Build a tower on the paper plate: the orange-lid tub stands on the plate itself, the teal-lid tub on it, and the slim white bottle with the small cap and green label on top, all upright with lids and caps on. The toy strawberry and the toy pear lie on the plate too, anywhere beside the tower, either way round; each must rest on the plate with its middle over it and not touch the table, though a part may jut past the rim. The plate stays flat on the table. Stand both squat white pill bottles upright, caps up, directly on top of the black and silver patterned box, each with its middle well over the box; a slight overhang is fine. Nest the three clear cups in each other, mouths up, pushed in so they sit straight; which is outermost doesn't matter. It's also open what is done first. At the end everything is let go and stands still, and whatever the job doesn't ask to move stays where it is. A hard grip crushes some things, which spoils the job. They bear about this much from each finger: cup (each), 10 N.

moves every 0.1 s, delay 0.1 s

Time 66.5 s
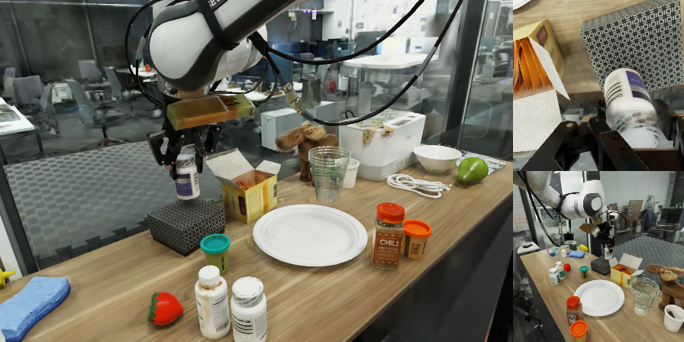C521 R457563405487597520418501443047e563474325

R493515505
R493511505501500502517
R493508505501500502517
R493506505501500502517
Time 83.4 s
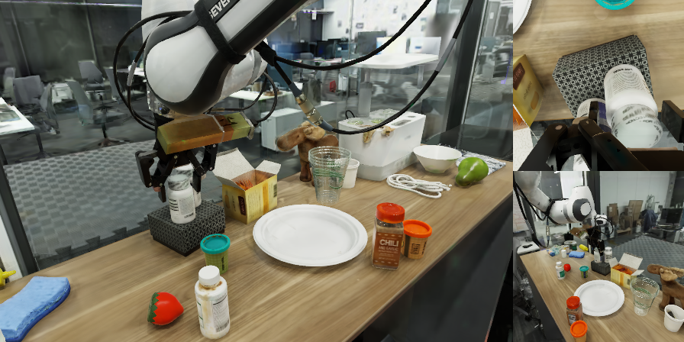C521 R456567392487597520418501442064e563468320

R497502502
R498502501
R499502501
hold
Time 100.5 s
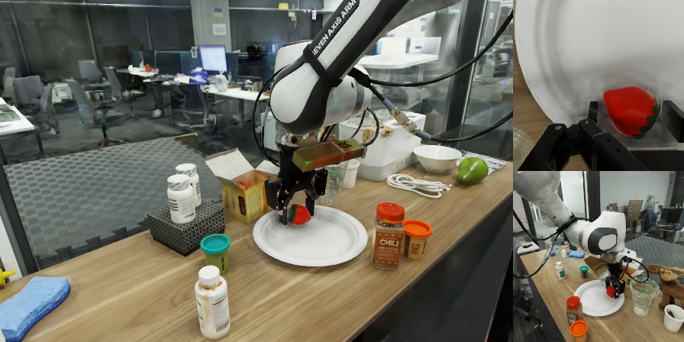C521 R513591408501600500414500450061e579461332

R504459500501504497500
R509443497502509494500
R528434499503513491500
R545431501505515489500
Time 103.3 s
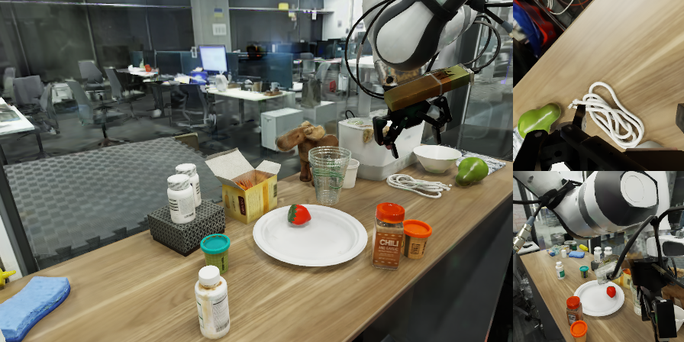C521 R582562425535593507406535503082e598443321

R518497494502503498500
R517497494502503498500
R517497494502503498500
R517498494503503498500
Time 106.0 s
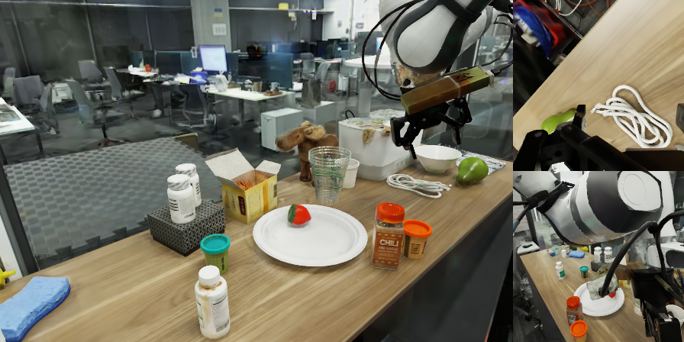C521 R592563424538592507408537509082e599442321

R542534529492504503500e472532533
R550534539493503503500e465540537
R553529548496502502500e461547538
R553521555499499500500e459552537
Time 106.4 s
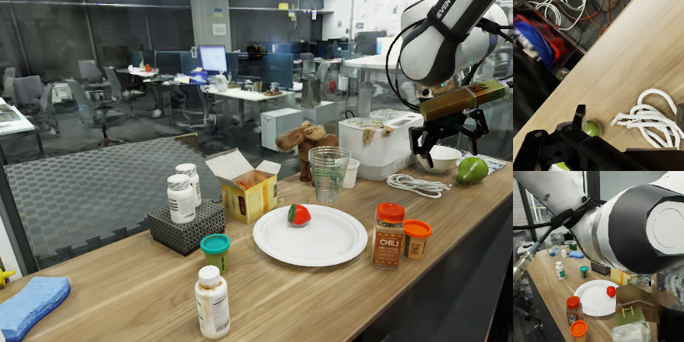C521 R608572430534594498407533513082e593449328

R549510559503496498500e459554533
R542501560505494496500e461553527
R533494556506492495500e464550522
R523492548506492495500e470543517
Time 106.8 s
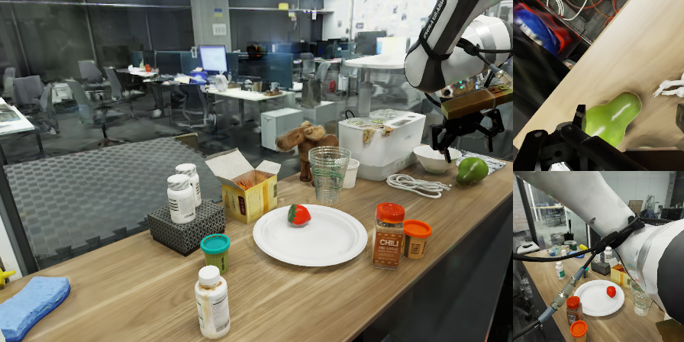C521 R622572444534594502407534513082e585459335

R512495536504492496500e478534512
R504500523502494497500e485524509
R499504513500496499500
R497506507
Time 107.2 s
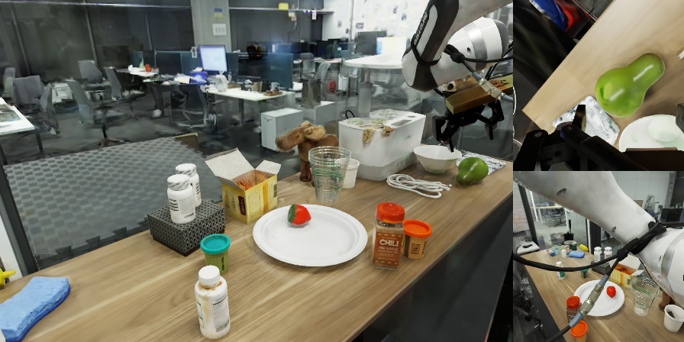C521 R627569453538592508408537511082e580467337

R497506505
R497505503
R497505503
R498505502
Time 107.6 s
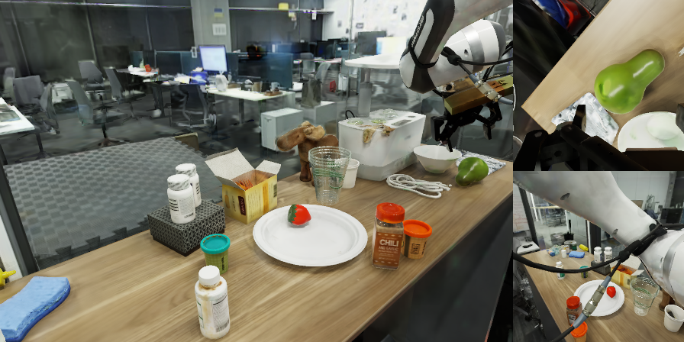C521 R627569454538592509408537510082e579468338

R499504501
R500503500
hold
hold
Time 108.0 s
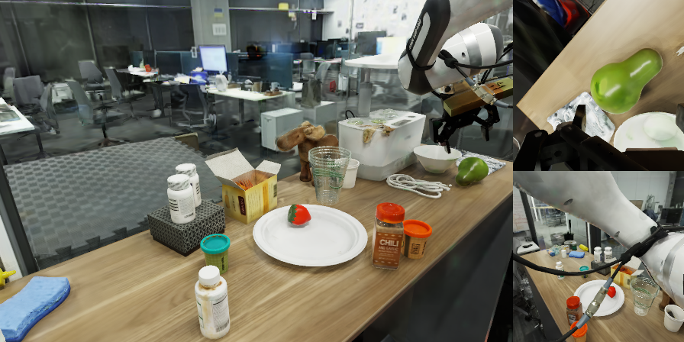C521 R626571455538592509407537508082e578470339

hold
hold
hold
hold
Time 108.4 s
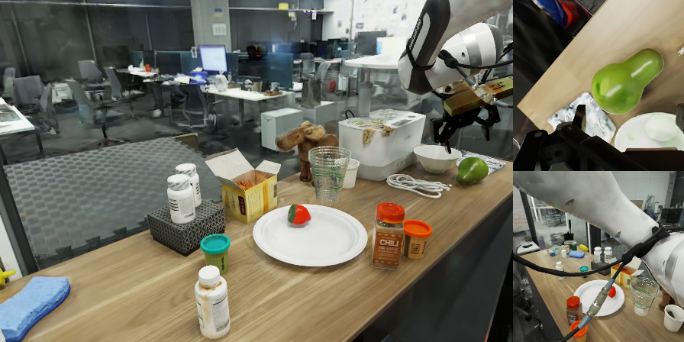C521 R627571455538592508407537508082e578470339

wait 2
R503508501505498499500
R507517503510496497500
R512526503514495495500
R514533499516494494500
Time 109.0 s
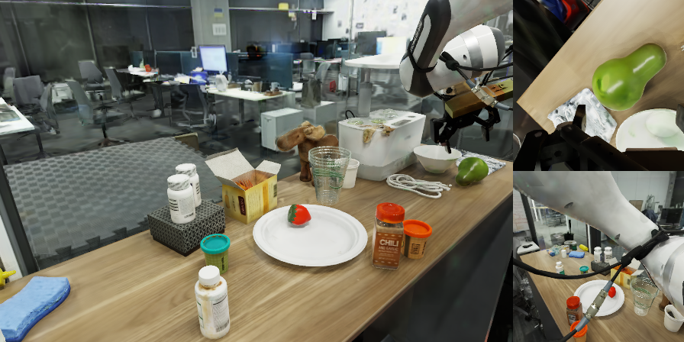C521 R628573457538591515408537509082e578471339

R510527496512496495500
R509523496507497497500
R507518499504498498500
R506515502503498499500
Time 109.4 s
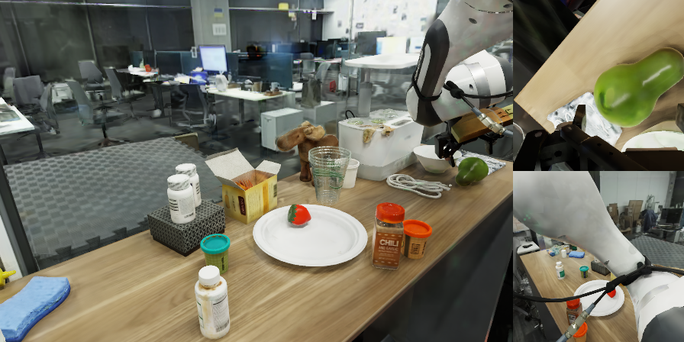C521 R631580457541588523409540509082e576473339

R505511503503498500500
R505511503503499500500
R504511504
R503511504
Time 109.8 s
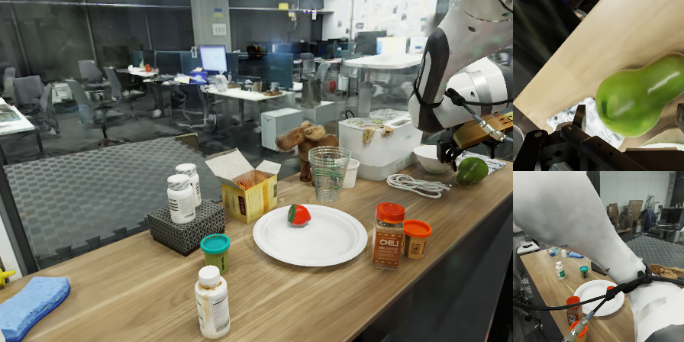C521 R634583457541588524409540510082e576475341

R502512505
R502511505
R502510505
R502510505502498500500
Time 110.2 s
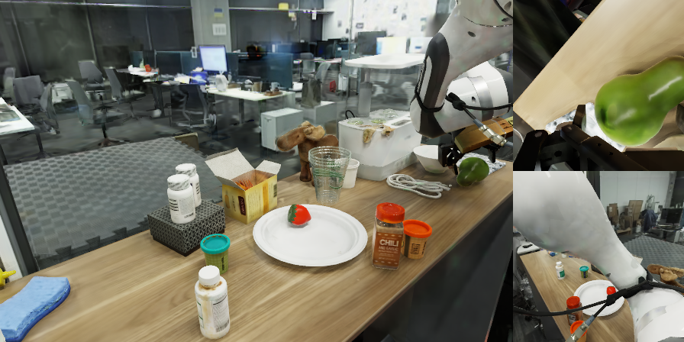C521 R635586456541588524409540510082e577476342

R501508505
R500505505502498500500
R499504505503498500500
R498503505503498500500
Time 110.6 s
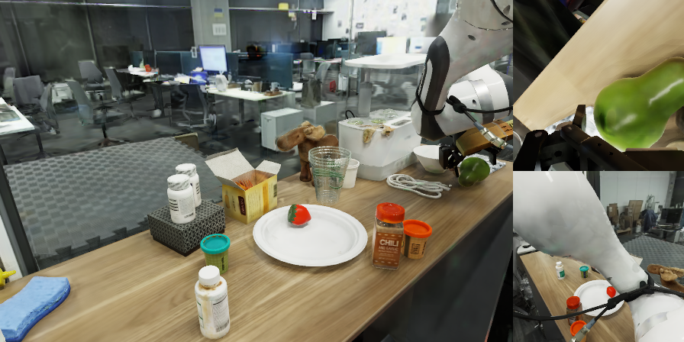C521 R635587457541588523409540510082e577477342

R498503505
R498503504
R499503503
R500502501
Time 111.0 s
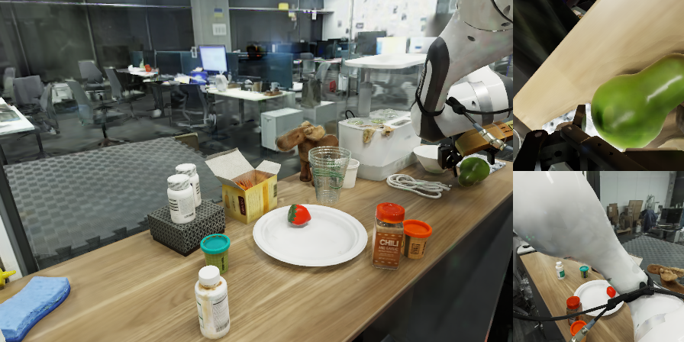C521 R635587458541588526409540509082e577477343

hold
hold
hold
hold
